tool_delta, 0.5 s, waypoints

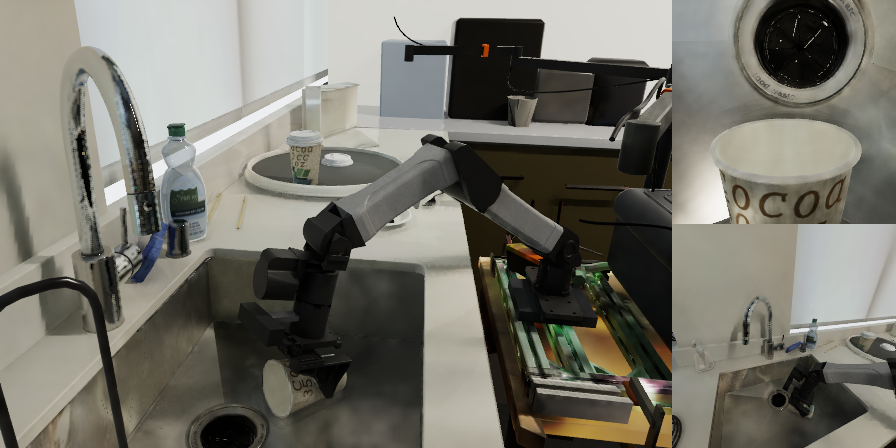R -25 538 694, -21 97 -16, -58 1 81, 70. Camera 403, 0 36 93, 100 -1 0

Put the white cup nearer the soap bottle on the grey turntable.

R552510424494558508497
